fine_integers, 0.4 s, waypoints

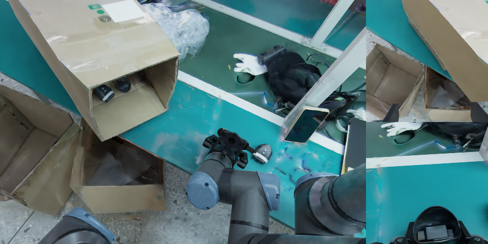R 372 -204 25, 62 -46 -64, -60 -80 0, 55. L 376 378 433, 49 2 -87, 0 -100 -3, 88. Camera 77 9 756, 46 -8 -88, -8 -100 4
37185,-20443,2518,24960,-8314,11665,5489,37599,37785,43308,-30162,67,-7812,8753

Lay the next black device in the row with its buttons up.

37096,-20517,2515,24890,-8244,11667,1518,37600,37785,43308,-30162,67,-7812,8760
